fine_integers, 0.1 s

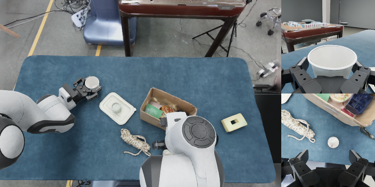R 309 -166 204, 0 0 -100, 11 -99 0, 85. L 652 209 58, 71 -68 -17, -69 -73 0, 85. Camera 252 -42 870, 39 -1 -92, 2 -100 1
30878,-16625,20386,-31347,-1744,59,8485,65198,20904,5755,19480,-7727,16351,8487

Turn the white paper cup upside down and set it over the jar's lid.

30857,-16638,20402,-31353,-1731,58,8500,64907,20786,5865,19460,-7793,16338,8500
